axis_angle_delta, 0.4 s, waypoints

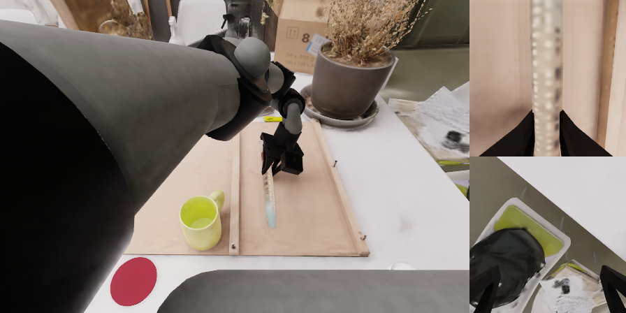R 378 -519 309, 0 0 -100, 77 64 0, 89. L 463 -20 32, -24 34 -91, 2 94 34, 20. Base. Camera 65 60 503, 69 1 -72, 1 -100 -1

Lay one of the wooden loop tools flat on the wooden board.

right position: 0.0 0.0 0.0; rotation: 0.26 -0.95 0.14 0.1
left position: 0.1 0.1 -0.9; rotation: 0.60 -0.71 0.37 0.2; gripper: 0.0
base: 0.0 0.0 0.0
